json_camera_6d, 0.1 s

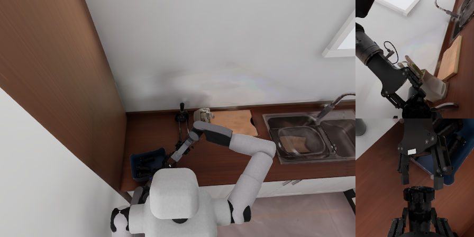R 15 197 1176, -32 50 81, -74 -66 11, 42. L -27 244 1160, 62 -70 37, 41 68 60, 69. Camera 1281, 0 -57 -82
{"right": {"position": [0.015, 0.197, 1.176], "rotation": [-0.591, 0.565, -0.576, -0.742, -0.660, 0.115], "gripper": 0.042}, "left": {"position": [-0.027, 0.244, 1.160], "rotation": [0.668, 0.221, -0.711, 0.413, 0.684, 0.601], "gripper": 0.069}}

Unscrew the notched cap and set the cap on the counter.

{"right": {"position": [0.015, 0.197, 1.176], "rotation": [-0.592, 0.565, -0.575, -0.742, -0.660, 0.116], "gripper": 0.000}, "left": {"position": [-0.018, 0.235, 1.165], "rotation": [0.670, 0.220, -0.709, 0.417, 0.678, 0.605], "gripper": 0.065}}
